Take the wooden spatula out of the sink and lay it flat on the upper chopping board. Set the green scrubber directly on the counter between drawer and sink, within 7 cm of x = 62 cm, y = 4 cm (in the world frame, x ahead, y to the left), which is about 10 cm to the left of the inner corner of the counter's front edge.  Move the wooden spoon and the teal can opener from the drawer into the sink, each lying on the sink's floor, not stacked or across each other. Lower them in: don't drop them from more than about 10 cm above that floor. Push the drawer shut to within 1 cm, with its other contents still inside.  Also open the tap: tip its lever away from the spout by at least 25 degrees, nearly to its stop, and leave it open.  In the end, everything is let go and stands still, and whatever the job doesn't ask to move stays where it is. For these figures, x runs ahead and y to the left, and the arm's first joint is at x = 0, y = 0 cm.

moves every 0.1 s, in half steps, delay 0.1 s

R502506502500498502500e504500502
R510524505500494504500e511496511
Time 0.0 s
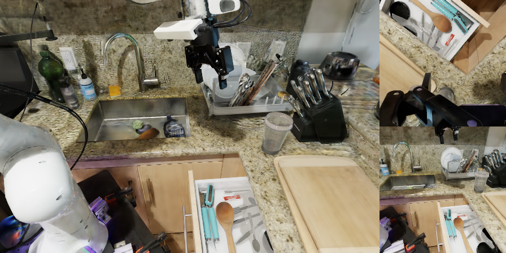C537 R516569383518598491437519575089e407507318

R519550509497486510500e526494524
R531584512497476516500e543492537
R543616515498468522500e562490553
R551646512500462526500e580492562
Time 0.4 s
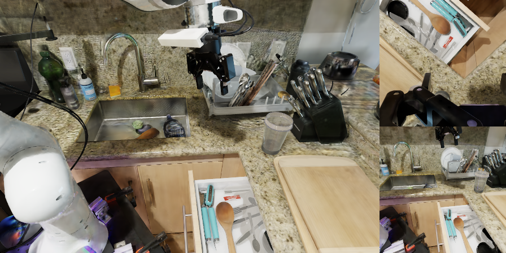C537 R518578385514599490429517569089e412506322

R554668506502456530500e595496569
R552686498504454532500e607502572
R547696491507454535500e617510571
R539702483509454535500e623518565
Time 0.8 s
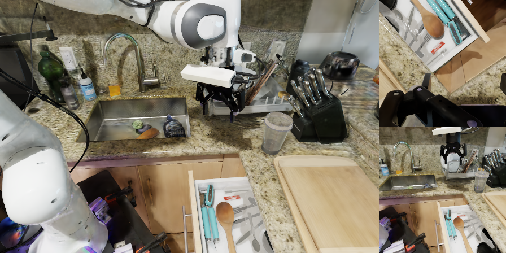C537 R524605385500600491415505552089e425506331

R530704476514454533500e626526560
R521700467516458529500e622534551
R511690463516462527500e617540541
R501674458516466523500e608542530
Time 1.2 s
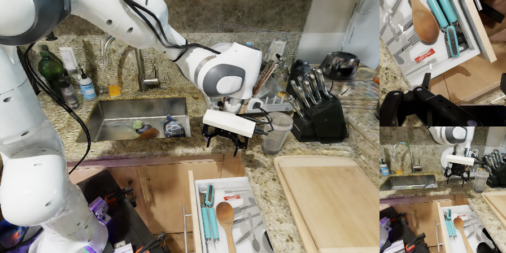C537 R527636379485599494406488533089e442510339

R495652464517470519500e597542521
R490628469517474515500e579538514
R490596477515480511500e562532509
R493562487514486507500e540522503
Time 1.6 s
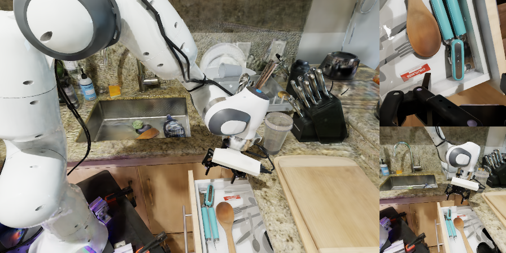C537 R525658373476597497405477519089e455516343

R498530498510492503500e520512500
R502508504508496501500
R503496508506498498500
R505494508506498498500
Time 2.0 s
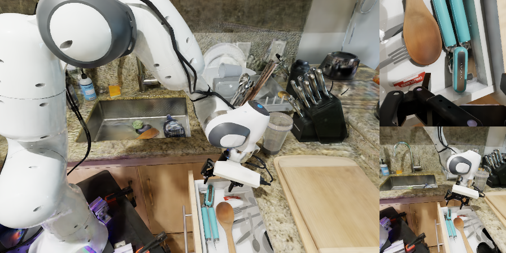C537 R524663372474596498405475516089e459518343

R506494506506498498500
R506494504506498498500
R504494504
R504494502
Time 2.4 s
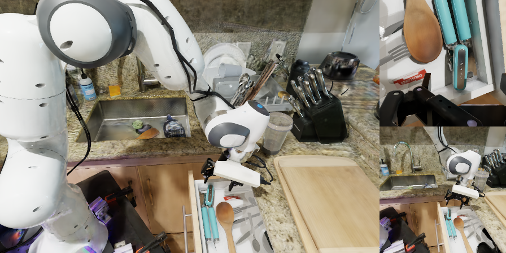C537 R524663372474597499404475515089e459518343

R502494502
R500494500
R500496500
hold
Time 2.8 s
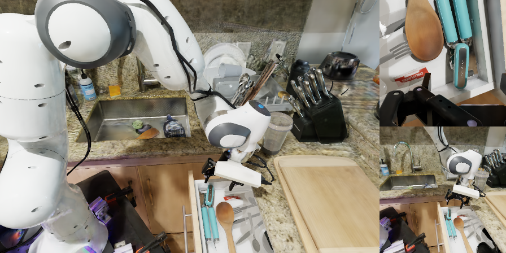C537 R525662372475597500404475515089e459518343

hold
hold
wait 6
R488524499500500502460
R480548500498502502460
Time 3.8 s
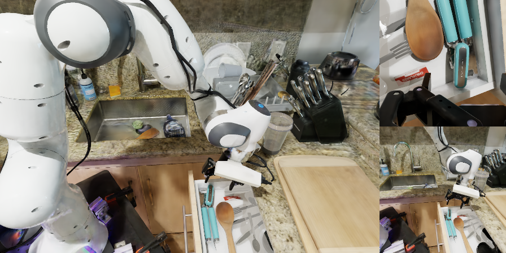C537 R525662372474597500404475515086e459518343

R476576502498502500460
R476596504498502500465
R478604504498502500474
R486586505498500500483
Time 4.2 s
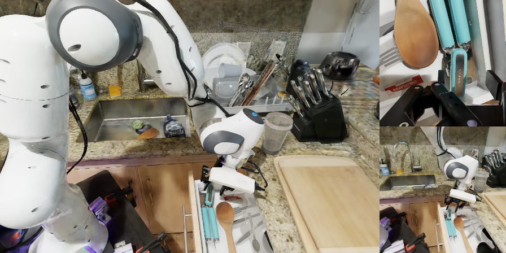C537 R520672372473596500405474515049e462520344

R494568506500500498492
R499546508
R503534508
R504524506
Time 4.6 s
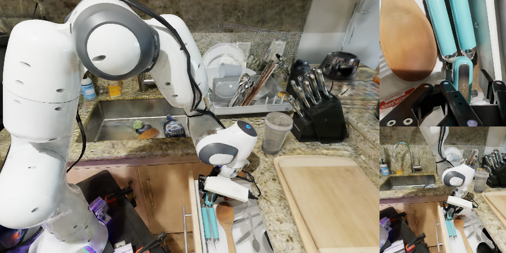C537 R518680372473596500405474516041e467524346

R504518504
R504516504
R506514504
R506512504
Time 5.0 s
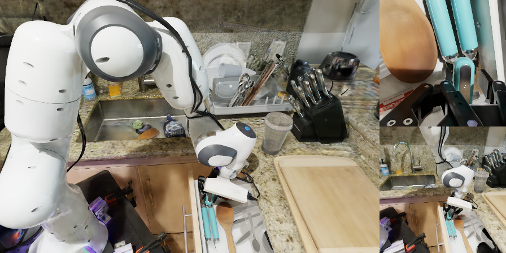C537 R518681372473596500405474516041e468524347

R506512504
R506512504500500498460
R504510504500500498460
R504508504500500500462
R502504504500500500472
